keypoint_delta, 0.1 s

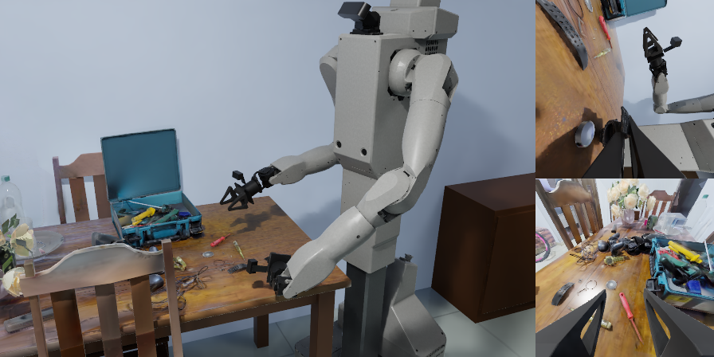R -159 735 1714, -76 35 -55, -59 -4 80, 56. L 22 822 1458, -16 9 98, 17 -98 11, 5. Base. Head -23 60. Camera 894, 0 34 94, 100 0 0

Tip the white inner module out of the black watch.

R500500500497500504503500496 L502497500499505499501495500 B500500500 E500500
